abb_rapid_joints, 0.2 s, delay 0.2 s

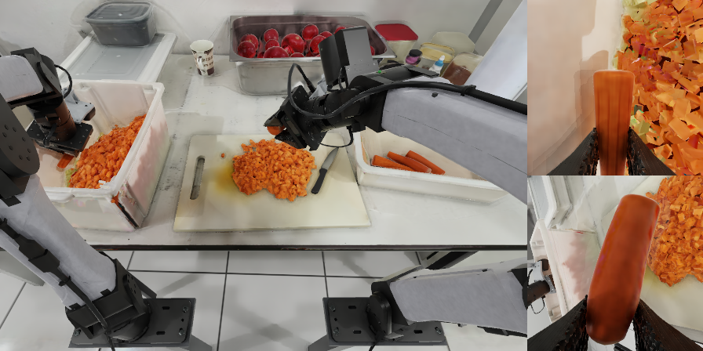R joints 21 76 59 -30 -27 59, 314 -30 202, 42 63 -65, -27 -60 -76, 34. L joints 27 104 77 -43 -14 33, 349 452 97, 19 36 -91, -3 -93 -37, 23. Camera -82 -2 562, 61 -1 -79, -1 -100 1
T_ROB_R: MoveAbsJ [20.6,76.3,59.4,-29.6,-27.0,58.6], vmax, fine, tool0;
T_ROB_R: g_MoveTo 33.7;
T_ROB_L: MoveAbsJ [26.6,104.3,77.3,-43.1,-13.9,32.6], vmax, fine, tool0;
T_ROB_L: g_MoveTo 23.1;

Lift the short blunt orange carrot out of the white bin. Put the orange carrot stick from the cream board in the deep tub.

T_ROB_R: g_MoveTo 0.0;
T_ROB_L: MoveAbsJ [26.5,104.2,77.2,-43.1,-13.9,32.5], vmax, fine, tool0;
T_ROB_L: g_MoveTo 34.7;
